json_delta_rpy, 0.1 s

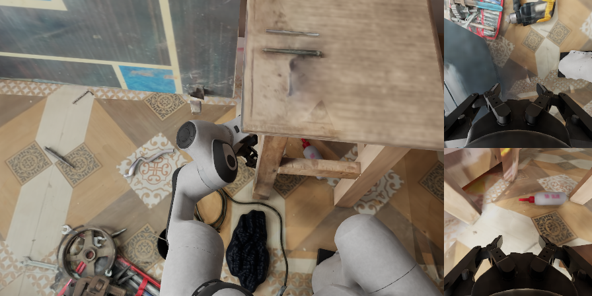R 290 -626 44, -54 -36 -76, -57 82 2, 85. L 335 271 327, 4 2 -100, -100 5 -3, 85. Camera 301 -171 1057, 9 -39 -92, -98 -22 0

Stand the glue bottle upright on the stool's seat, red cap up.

{"right": {"position": {"x": -9.3, "y": -4.6, "z": -0.2}, "rotation": {"roll": -1.6, "pitch": 2.2, "yaw": -1.0}}}
